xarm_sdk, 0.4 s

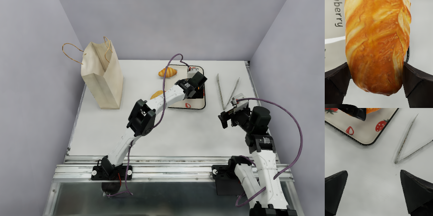R 248 -267 200, 85 34 -40, 44 -88 19, 87. L 416 -123 101, 62 -22 -76, -12 -98 18, 76. Camera -168 64 963, 50 -1 -87, -1 -100 1
right.set_servo_cartesian([248.1, -266.8, 200.2, 154.9, -63.5, 49.3])
right.set_gripper_position(848)
left.set_servo_cartesian([416.2, -122.8, 101.0, 166.5, -38.9, 1.6])
left.set_gripper_position(745)

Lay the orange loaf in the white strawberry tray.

right.set_gripper_position(850)
left.set_servo_cartesian([462.5, -138.2, 68.6, 179.7, -52.4, -6.5])
left.set_gripper_position(345)
